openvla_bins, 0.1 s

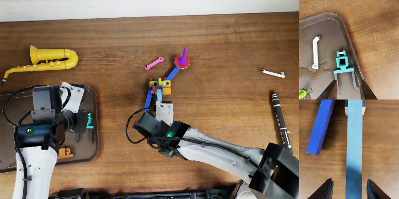R 37 97 839, -4 -9 100, 100 -3 4, 36. L -213 45 751, 10 -13 99, 98 18 -7, 25. Camera 890, 0 -36 -93

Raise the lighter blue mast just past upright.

128 128 128 128 128 128 98 128 128 128 128 128 128 69
